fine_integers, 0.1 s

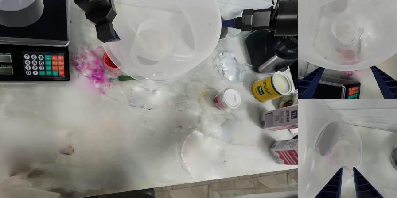R 519 -197 257, 35 68 -64, 47 -72 -51, 26. L 475 109 279, 15 -55 -82, -98 -17 -7, 103. Camera 152 196 708, 26 -33 -91, -8 -94 32
51883,-19683,25698,-23243,-4330,-6682,2635,47485,10927,27939,20542,-17691,7084,10340

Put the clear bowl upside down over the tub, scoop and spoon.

51955,-18783,26221,-23025,-4460,-6699,3038,47482,10031,28294,20258,-17723,7222,10324
